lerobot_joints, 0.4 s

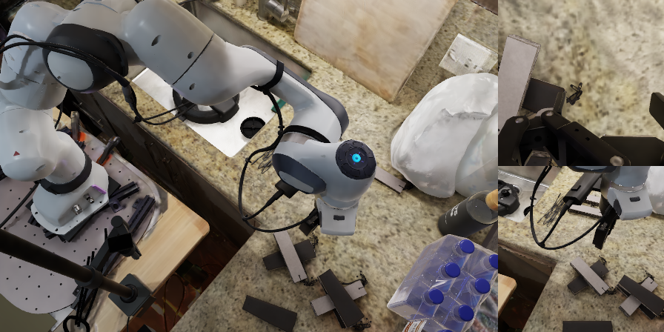R joints -35 34 -37 -100 26 125 21, 605 267 227, -1 1 -100, 21 98 1, 79. Camera 627 -63 1157, -24 33 -91, 81 59 0
{"j1.pos": -34.9, "j2.pos": 33.8, "j3.pos": -36.6, "j4.pos": -99.8, "j5.pos": 25.8, "j6.pos": 125.0, "j7.pos": 20.6, "grip.pos": 100}

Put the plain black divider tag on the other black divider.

{"j1.pos": -49.5, "j2.pos": 45.7, "j3.pos": -36.7, "j4.pos": -80.0, "j5.pos": 29.2, "j6.pos": 115.9, "j7.pos": 20.6, "grip.pos": 100}
